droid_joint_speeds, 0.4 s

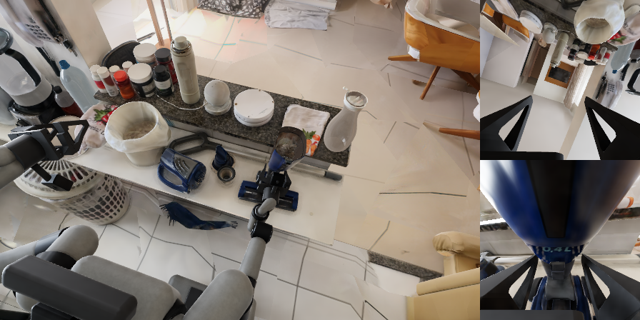R joints 17 7 0 -107 9 0 -9, 568 -177 90, 99 14 -1, 14 -98 -12, 72. L joints 35 69 126 -138 20 -48 -79, 275 259 511, 93 0 -37, -14 93 -34, 89. Camera 29 -226 999, 50 17 -85, 33 -94 0

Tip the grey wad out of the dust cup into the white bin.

[0.00, 0.00, 0.00, 0.01, 0.00, -0.01, 0.00, 0.19, 0.00, 0.00, 0.00, 0.00, 0.00, 0.00, 0.00, 0.00]
